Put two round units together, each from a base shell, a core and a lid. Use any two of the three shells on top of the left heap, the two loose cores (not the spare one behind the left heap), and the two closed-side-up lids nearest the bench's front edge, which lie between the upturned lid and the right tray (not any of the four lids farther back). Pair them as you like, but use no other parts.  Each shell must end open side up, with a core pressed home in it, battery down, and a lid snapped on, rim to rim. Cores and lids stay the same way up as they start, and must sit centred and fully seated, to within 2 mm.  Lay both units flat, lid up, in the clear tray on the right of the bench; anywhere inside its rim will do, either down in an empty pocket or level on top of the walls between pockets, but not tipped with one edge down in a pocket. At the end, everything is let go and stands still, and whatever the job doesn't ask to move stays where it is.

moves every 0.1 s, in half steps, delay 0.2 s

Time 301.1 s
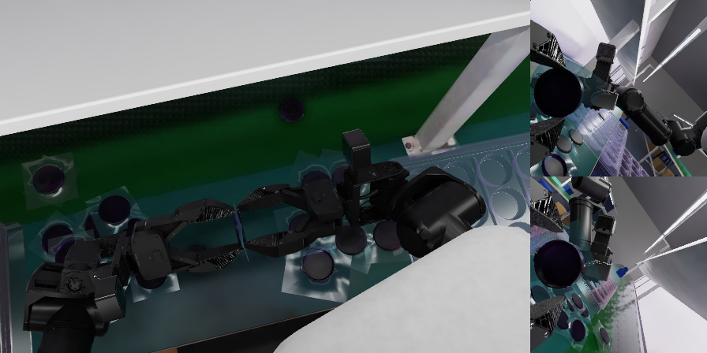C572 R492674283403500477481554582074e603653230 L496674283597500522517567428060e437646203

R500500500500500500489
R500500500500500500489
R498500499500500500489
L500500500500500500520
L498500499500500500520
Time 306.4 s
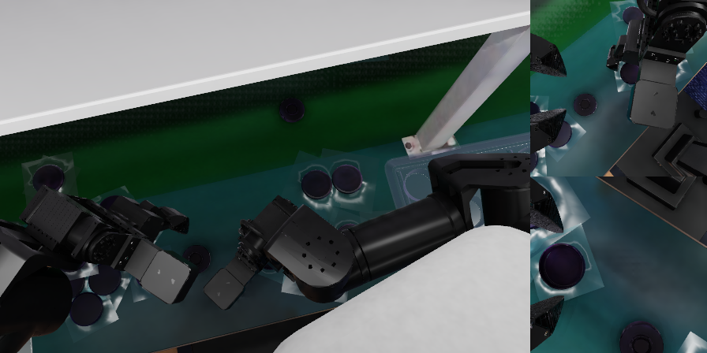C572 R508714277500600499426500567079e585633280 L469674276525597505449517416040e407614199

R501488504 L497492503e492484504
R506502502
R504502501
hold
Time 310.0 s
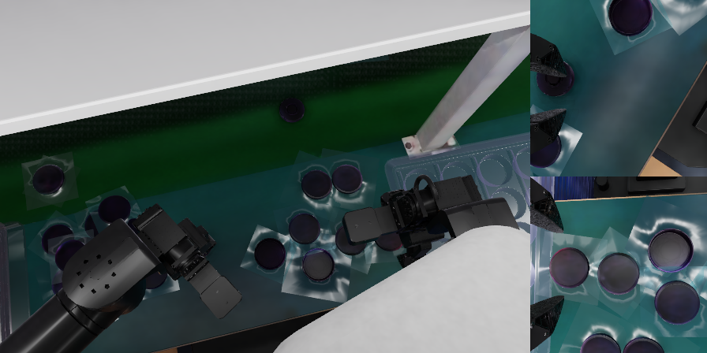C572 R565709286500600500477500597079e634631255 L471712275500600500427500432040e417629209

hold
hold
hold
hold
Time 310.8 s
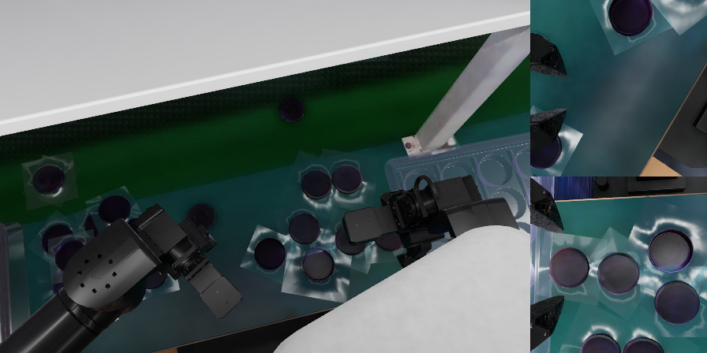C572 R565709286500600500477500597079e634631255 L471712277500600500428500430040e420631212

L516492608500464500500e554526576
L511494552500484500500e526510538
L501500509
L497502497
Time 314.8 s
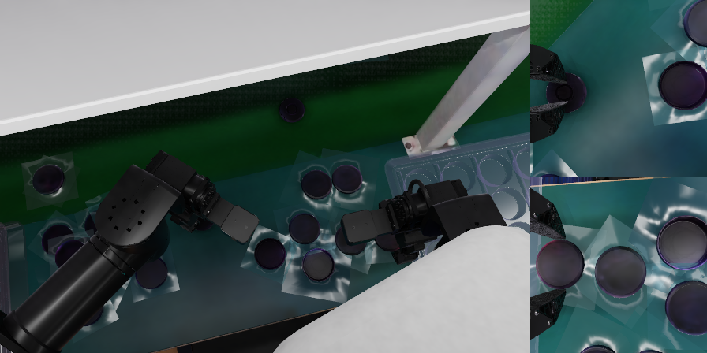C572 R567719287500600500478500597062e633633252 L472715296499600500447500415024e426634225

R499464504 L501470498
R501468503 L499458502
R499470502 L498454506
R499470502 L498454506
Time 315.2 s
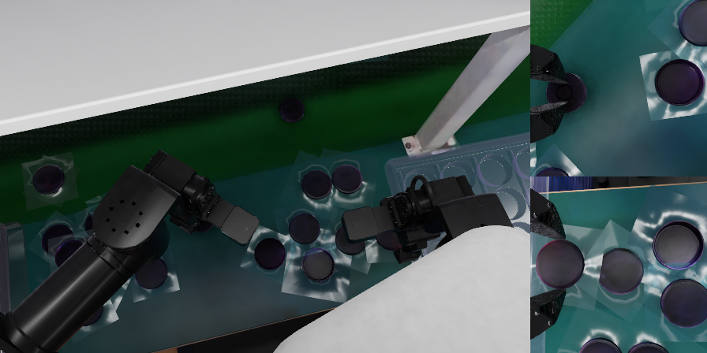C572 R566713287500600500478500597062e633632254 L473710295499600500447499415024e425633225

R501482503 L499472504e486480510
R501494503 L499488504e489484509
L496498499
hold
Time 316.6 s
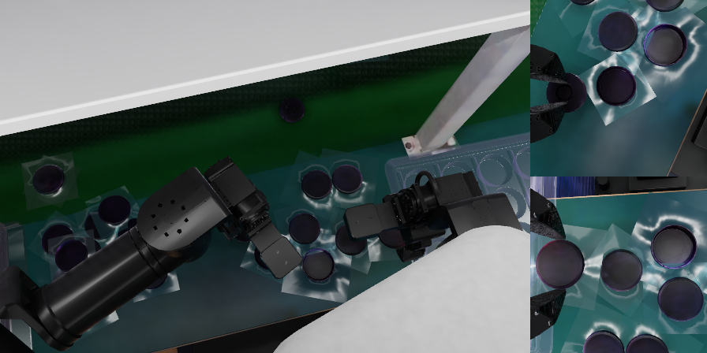C572 R566709287500600500478500597062e634631255 L502708286500600500414500450024e431633233

hold
hold
hold
hold
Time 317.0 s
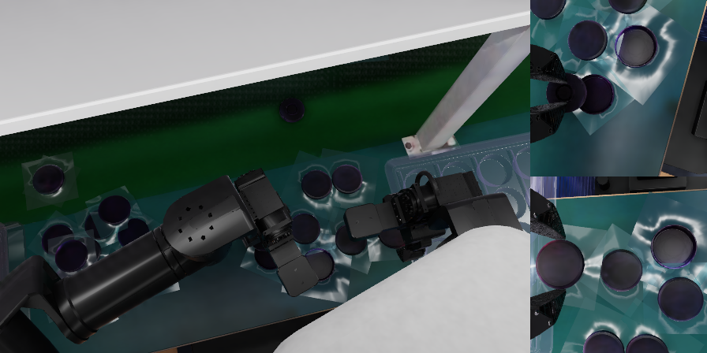C572 R566709287500600500478500597062e634631255 L504708285499600500412499453024e434634236

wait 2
L501500496
L502500492
L507504483
L510508476
L510508469e492496498
L509508471e491492501
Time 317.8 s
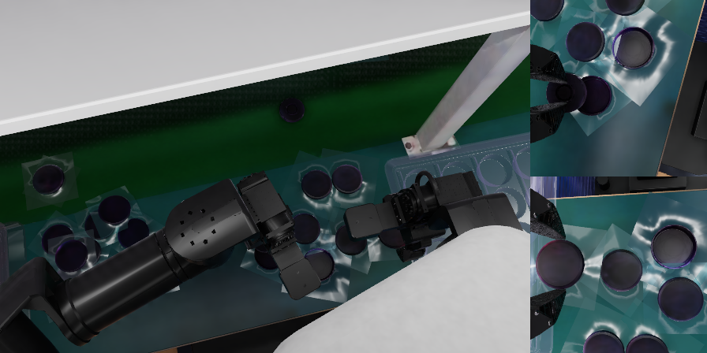C572 R566709287500600500478500597062e634631255 L505708283500600500412500453024e434634235

L507510479
L506512481
L504516487
L502520492
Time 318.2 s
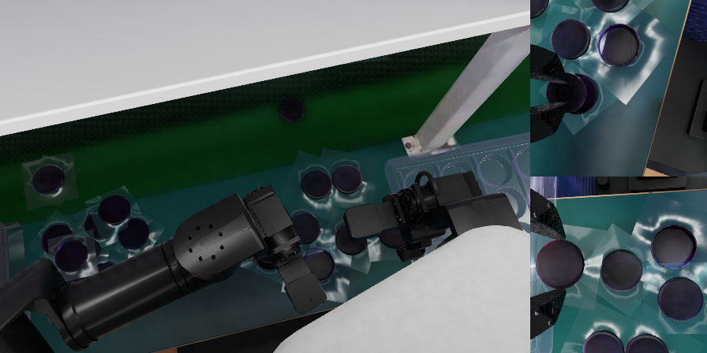C572 R566709287500600500478500597062e634631255 L507710279499600500412499453024e433634235

L499522496
L501524496e498494506
L501520496e498492508
L499514496
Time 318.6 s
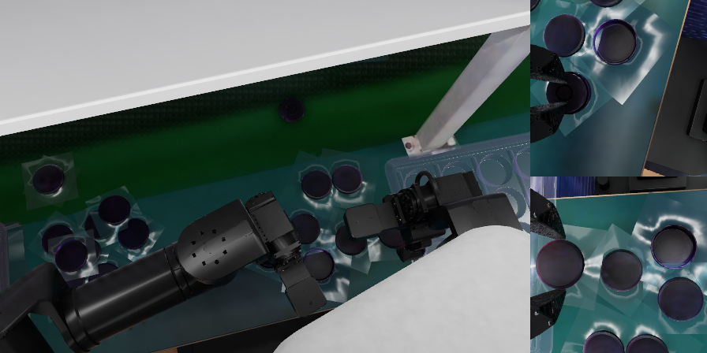C572 R566709287500600500478500597062e634631255 L507714279500600500412500453024e433634235

L501508498
L501508498
L501508498
L501508498
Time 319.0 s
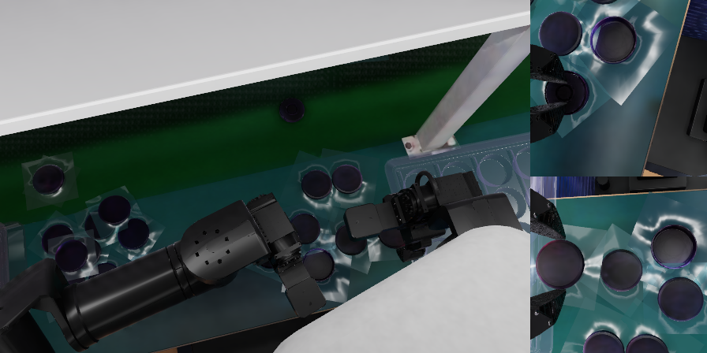C572 R566709287500600500478500597062e634631255 L507714279499600500412499453024e433634236

L501506498500500500521
L501506498500500500521
L499506496500500500517
L499504496500500500507
L499492496
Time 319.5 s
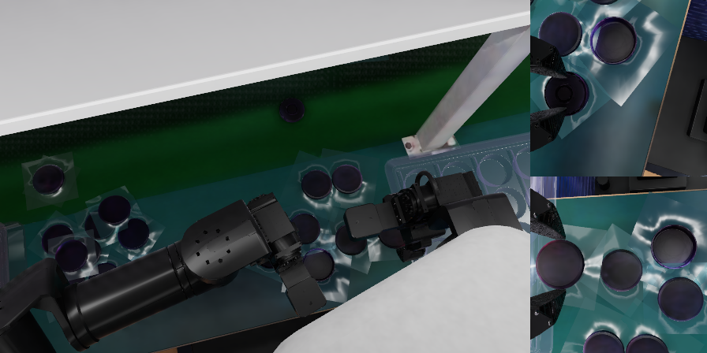C572 R566709287500600500478500597062e634631255 L507715279500600500412500453042e433634236

L499482496
L500446500500500500536e485478514
L498412506502500501536e478468522
L499438508504500499527
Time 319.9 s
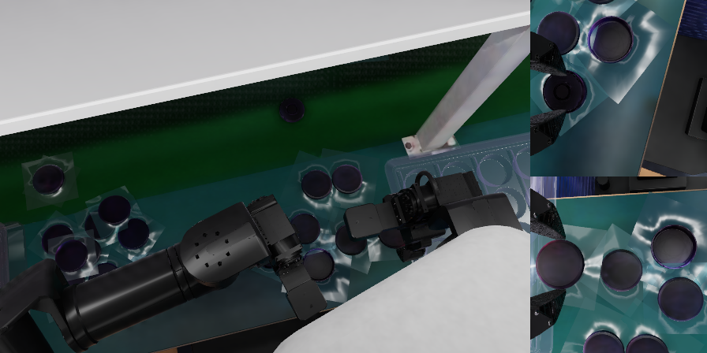C572 R566709287500600500478500597062e634631255 L507711277499600499412499453051e433633236

L503478505503500499511
L499496502
hold
hold
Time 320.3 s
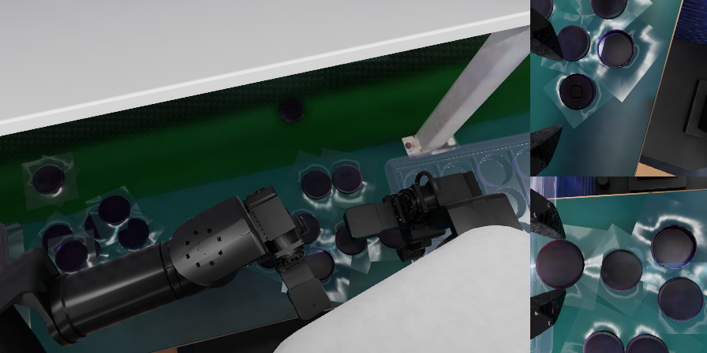C572 R566709287500600500478500597062e634631255 L507703278499600500412499453079e430629238

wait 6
L473506512498488499500e488494492
L400522546492458499500e460480473
L298534583491420501500e428462450
L213526600496396505500e411444430
L305512558498434506500e445462453
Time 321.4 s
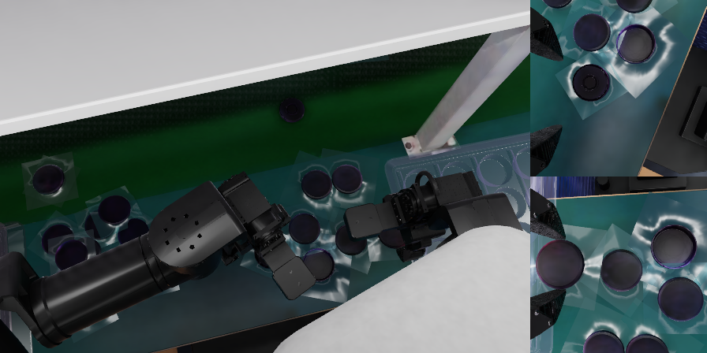C572 R566709287500600500478500597062e634631255 L489706286502600495429498430079e424626234

L297494545505436506500e452458453
L277482536508426501500e448450446
L274474531508436509500e455452450
L407486508505476506500e483480480
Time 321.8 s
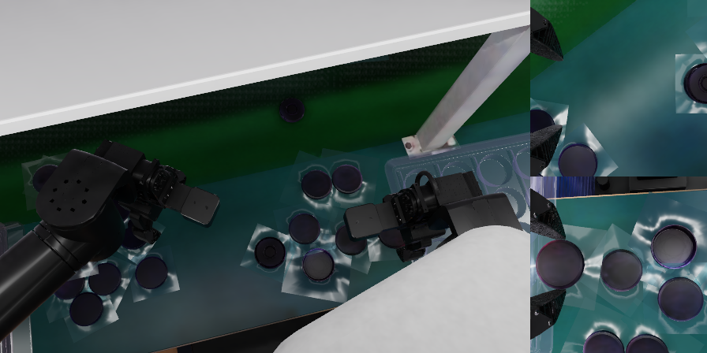C572 R566709287500600500478500597062e634631255 L442706298502600498477498403079e413618224

L485500500
L501504496
L499504497
L499504497
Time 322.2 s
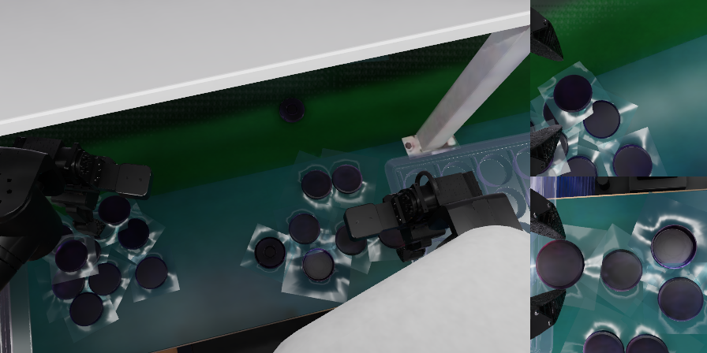C572 R566709287500600500478500597062e634631255 L430704300500600500488500401079e409613220

L499504497
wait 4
R479504502499492502490e489506507
R418516506496474505490e452522531
R348522509495454509490e405536562
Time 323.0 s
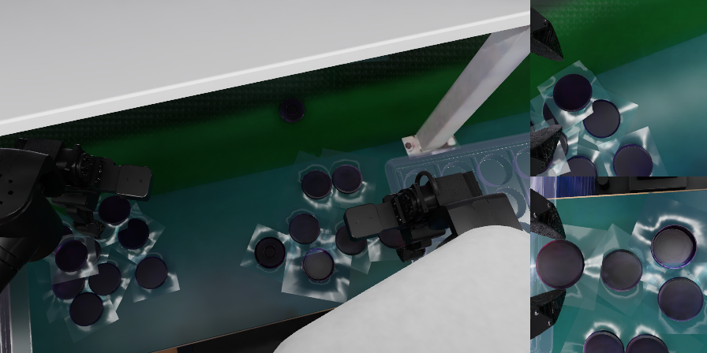C572 R565709287500600500475500597062e630632258 L430704299499600500488500401079e409613220

R309514513498438506490e368532584
R310500518504430499490e356512591
R345490518509438497490e370492580
R407488517508460496490e415484551
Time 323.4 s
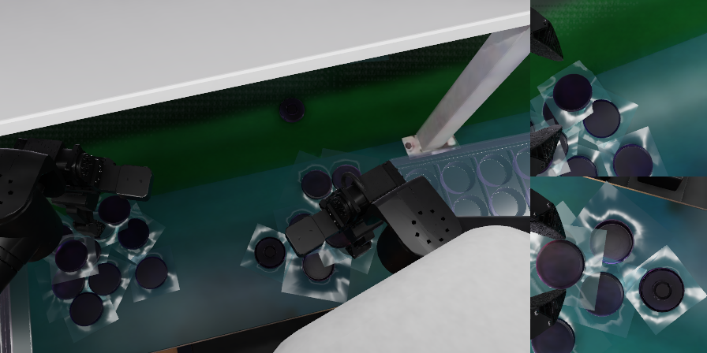C572 R531713289497600497438501578062e613636269 L430704299499600500488500401079e409613220

R463494509505484497490e464492522
R492500504
hold
hold
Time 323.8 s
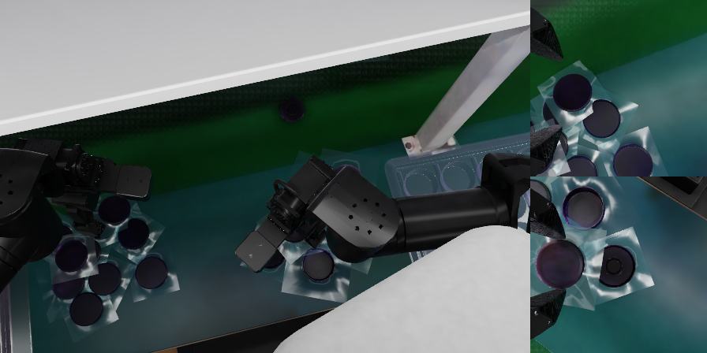C572 R519711290499600500425499567062e599635277 L430704299499600500488500401079e409613220

hold
R492500493
R486500485
R473500473
R465502464e460500506
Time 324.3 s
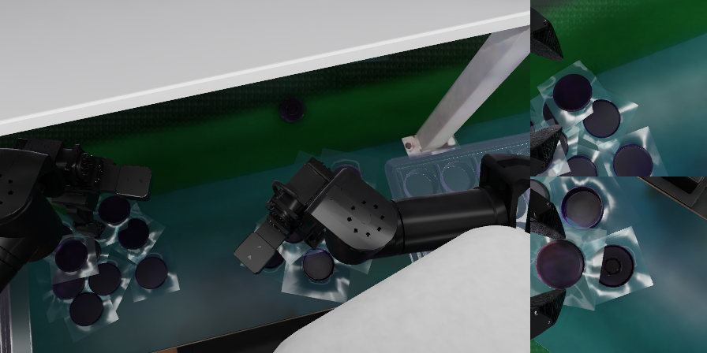C572 R518711290499600501425499567062e597635277 L430704299499600500488500401079e409613220

R463504459e457498510
R465502466
R471504472
R477506474
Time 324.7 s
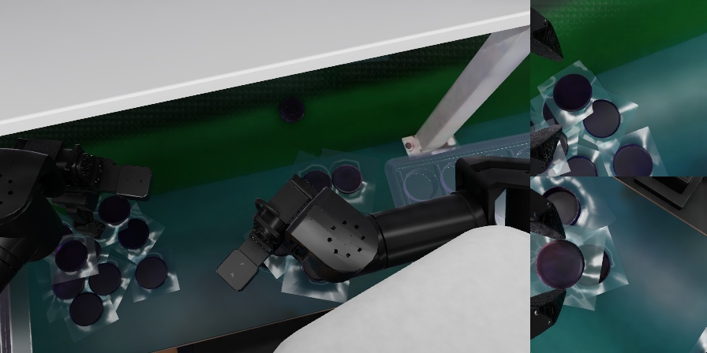C572 R511711283499600501426499567062e591636278 L430704299499600500488500401079e409613220

R486514483
R493518487e486496504
R500520494e491494508
R500516500
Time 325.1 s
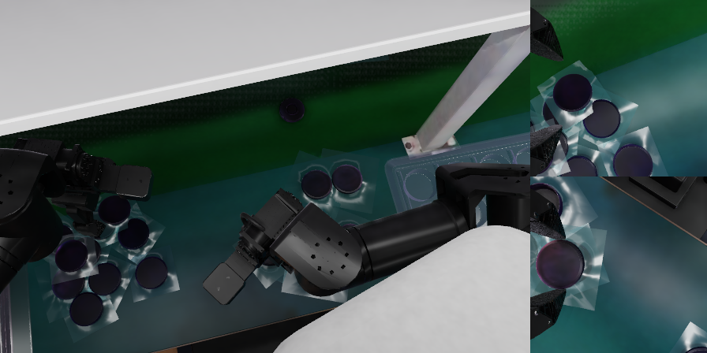C572 R507714279499600500426499567062e587636277 L430704299499600500488500401079e409613220

R500514500
R498514499
R499508496
R499504496
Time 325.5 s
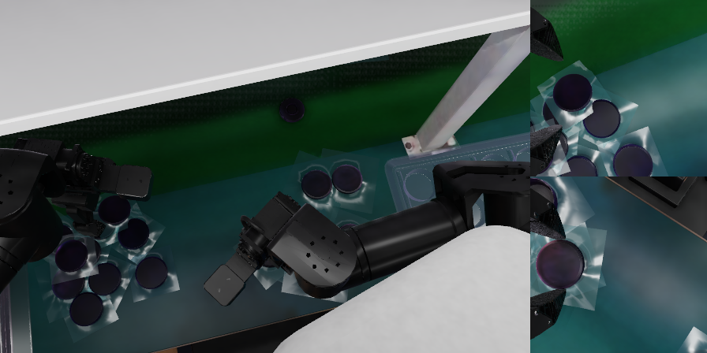C572 R507716280499600501425499567062e586636277 L430704299499600500488500401079e409613220

R499504496
R499504496
R499494496
R499482496
R516456501
R536438511
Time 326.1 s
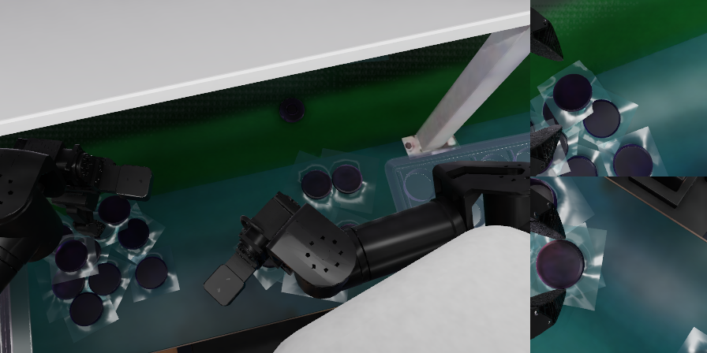C572 R507715279499600500425500567062e588635279 L430704299499600500488500401079e409613220

R563434520e558452541
R579434521e576442539
R579440523
R570448518
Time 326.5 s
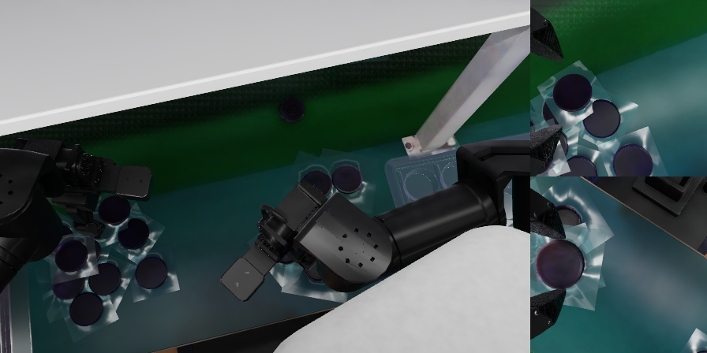C572 R519702282499600500425499567062e596628283 L430704299499600500488500401079e409613220

R539470510
R511488506e508484509
Re496492507
hold
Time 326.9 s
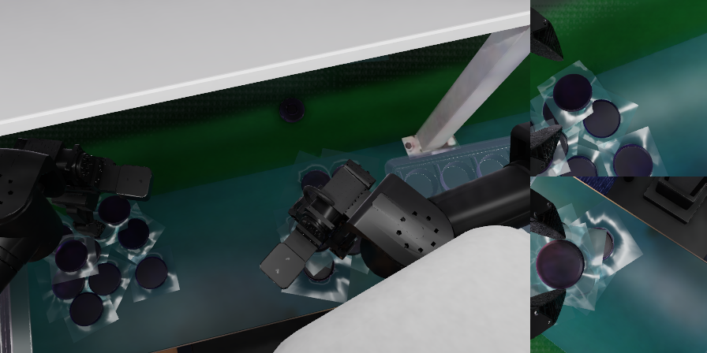C572 R528696284499600500425499567062e606622286 L430704299499600500488500401079e409613220

hold
hold
hold
hold
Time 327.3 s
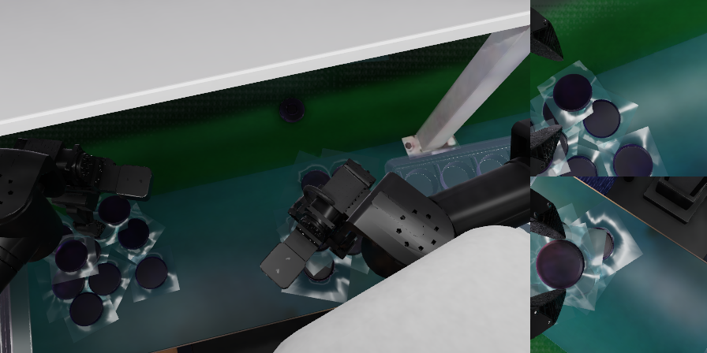C572 R528695284499600501425499567062e606621286 L430704299499600500488500401079e409613220

R499500497e498502499
R495500496497502503490e502508494
R489500494494508506490e506516487
R487498494493512508490e511524478
R487498494490516512490e516530469
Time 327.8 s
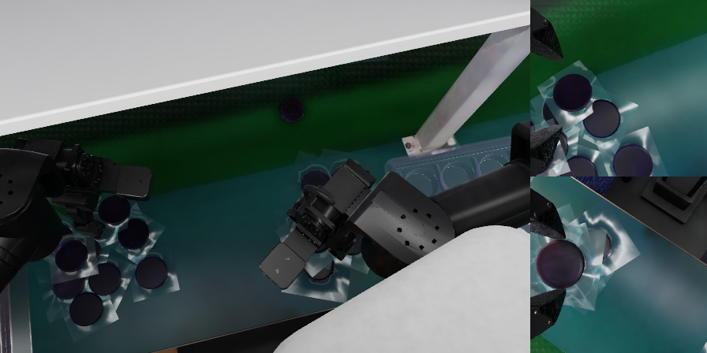C572 R527695283497600498427499568062e607623285 L430704299499600500488500401079e409613220

R489498496489520513490e522534463
R493498502489524515490e525536455
R501500504487526515490e530538446
R512504510488530513490e533538441
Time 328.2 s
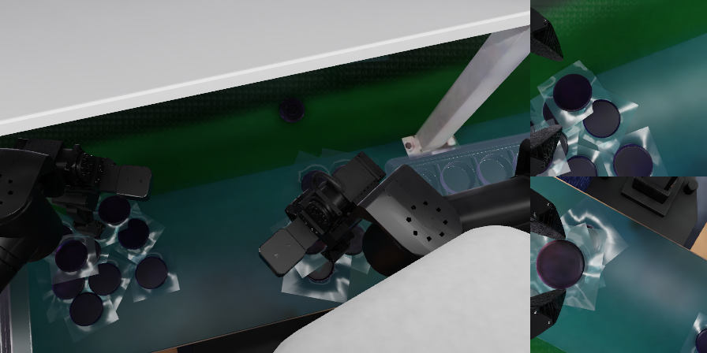C572 R524694283487599493436497577062e611629278 L430704299499600500488500401079e409613220

R524508516488534513490e538534434
R541512521488536511490e541530429
R559516525489538507490e545524424
R575522528491538503490e544518422
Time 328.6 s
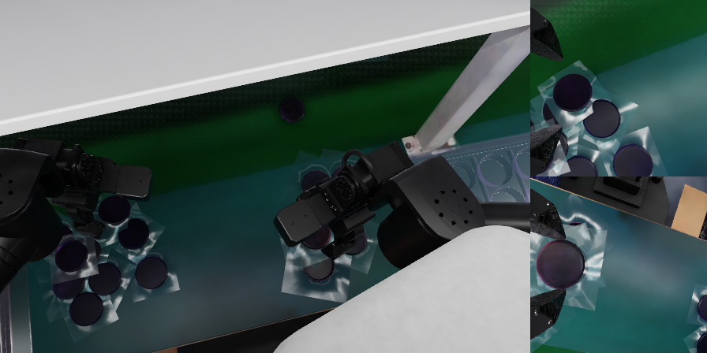C572 R528695286476596488455500590062e618636265 L430704299499600500488500401079e409613220

R592526527492538499490e547512418
R610530524495540496490e549504419
R624532518496538492490e551494420
R634528513497536491490e548488421
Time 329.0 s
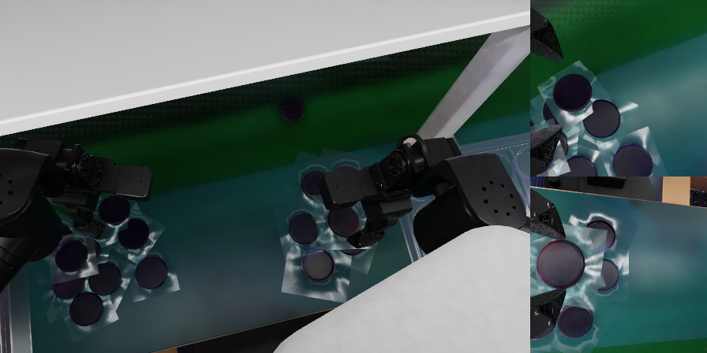C572 R546700292472596491481504598062e627638250 L430704299499600500488500401079e409613220

R643524512498534487490e545480424
R647520505498532485490e543474432
R647514498499528483490e541470437
R642506495500524481490e536466444
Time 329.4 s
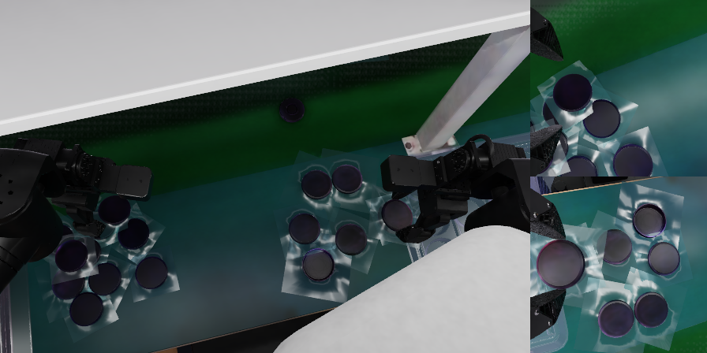C572 R574705294478598496506506600062e636635235 L430704299499600500488500401079e409613220

R634500494502522482490e534466452
R622494492502518482490e530464457
R610492491501514484490e526466464
R593490492500510485490e522470471
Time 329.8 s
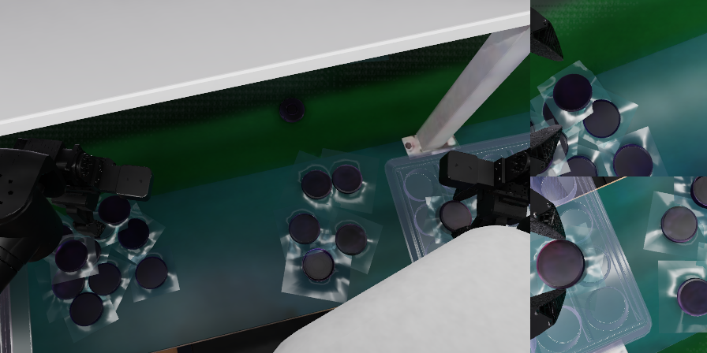C572 R601705293490600499522503598062e643629224 L430704299499600500488500401079e409613220

R576490492502508488490e517474478
R556490495501506490490e511480485
R533494496500504494490e507490492
R513498500e503496497
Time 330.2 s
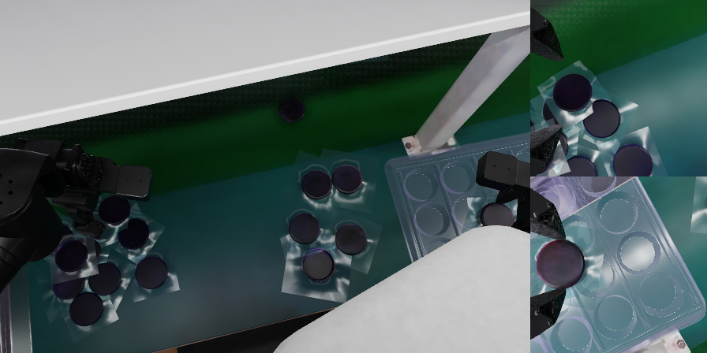C572 R616703292499600500528500596062e647624220 L430704299499600500488500401079e409613220

R504500499
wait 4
R504506501 L500506500495500503500
R504512499 L500514500492500506500
R502512501 L503522503489500509500
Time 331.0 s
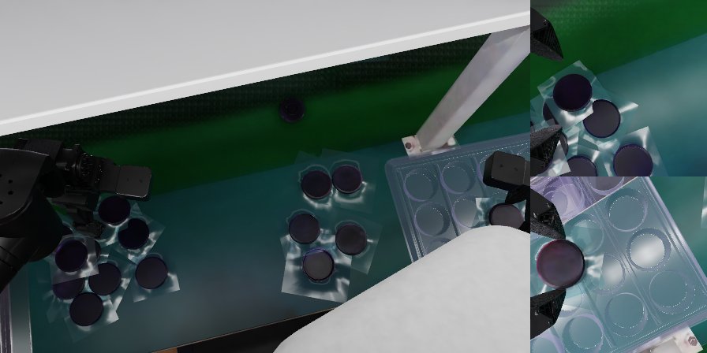C572 R618703292500600500529500596062e647623219 L430705299498600499488498401079e410614221

R500512500 L501528503488500513500
R500510500 L503528505488502513500
R500512500 L503528503486502510500
R500512500 L501526503489502509500
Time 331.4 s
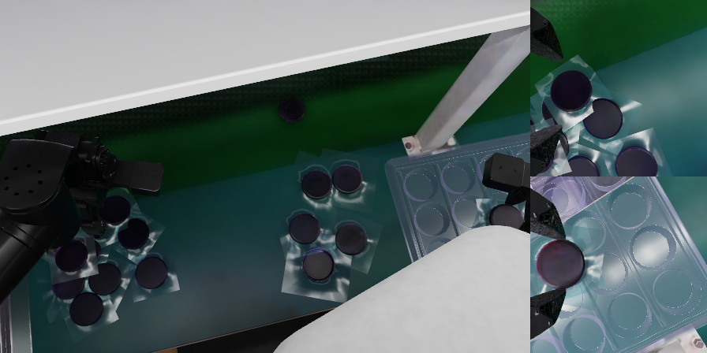C572 R619705292500600500529500596062e647623219 L429710299490599490488489401079e414617227

R500510500 L502522501491502508500
R497512501 L501520498494500505500
R497514501 L500520500
R496514501 L498516499
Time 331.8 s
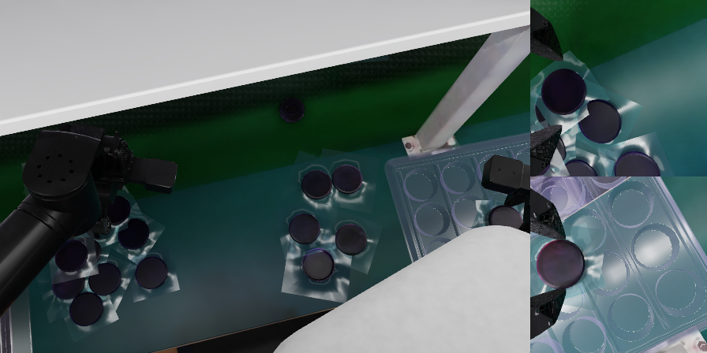C572 R619707292500600500529500596062e646624218 L429715299485598484488482402079e418620231

R497512501 L501514498
R497506501500500500517 L501508498500502500470
R497502501500500500517 L503504499500502500470
R497500501502500501514 L502502501500500500476
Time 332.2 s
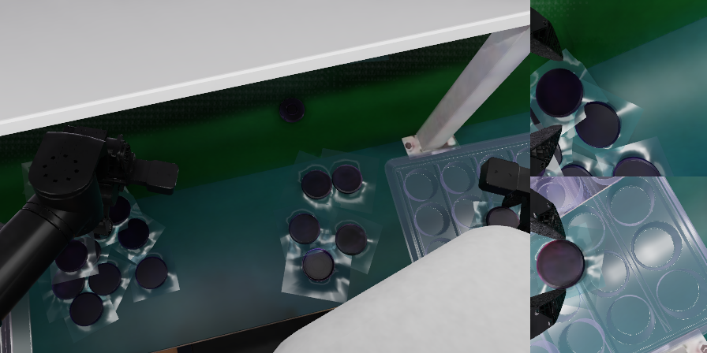C572 R619709292500600500529500596064e646625218 L429717299484597484489482402074e419621232

R497500501502500501506 L502500501500500500490
L502500501500500500490
L502500501500500500490
hold
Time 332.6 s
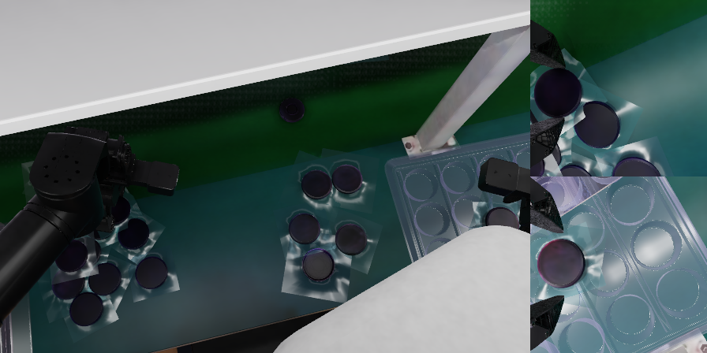C572 R619709292501600501529499596078e646625218 L429717299484597484488482402060e419621232

hold
R496492501 L502492501
R496484501499500502500 L503484503
R492474499498500506500 L507472504502500494490
R487468500498500508500 L511464506505500491490
R481476500497500510500e509490505 L518472504509502484490
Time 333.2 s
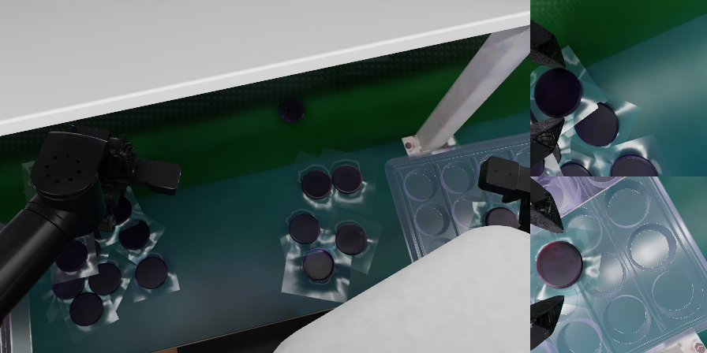C572 R617707292498600500529501596078e646624218 L431715299486598484488482402060e418620231

R477486499496500511500e505494506 L526484498511504478490
R484494499498500508500 L514494494507502483490
R481496500499500510500 L516496495508502482490
R473498500498500514500 L526498496512504476490
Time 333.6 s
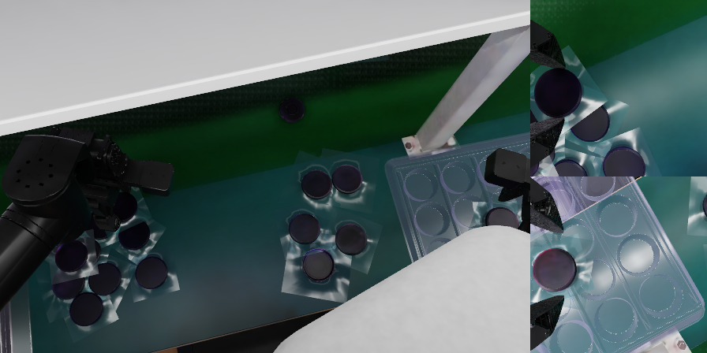C572 R613703292491600498528505596078e646624218 L435711299498599490484490402060e414618226

R479498500496502511500 L516498495510502480490
R479498502496502511500 L517496493509502480490
R475496500496502513500 L523492493511502478490
R477494501496502511500e503498505 L519492493510502480490
